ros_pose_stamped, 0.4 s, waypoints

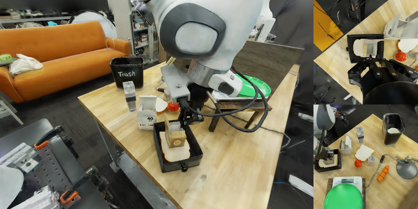R 489 -254 119, -8 16 -98, 65 76 7, 27. Camera 197 -385 445, 59 50 -63, 65 -76 1
pose: {position: {x: 0.4895, y: -0.2539, z: 0.1193}, orientation: {x: -0.340, y: -0.936, z: -0.061, w: 0.067}}
gripper: {position: 0.0266}

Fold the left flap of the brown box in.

pose: {position: {x: 0.4704, y: -0.2566, z: 0.1280}, orientation: {x: -0.366, y: -0.931, z: 0.003, w: 0.002}}
gripper: {position: 0.0601}
